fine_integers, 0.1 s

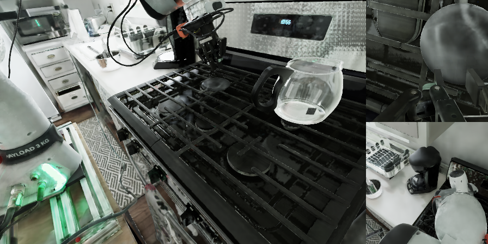R 614 -34 97, 7 -36 -93, -15 92 -37, 31. Camera 125 -504 361, 43 67 -61, 79 -61 -12
61360,-3357,9674,-2510,30331,-5753,3053

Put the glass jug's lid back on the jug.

65851,-3990,8110,-670,31230,-1546,2981
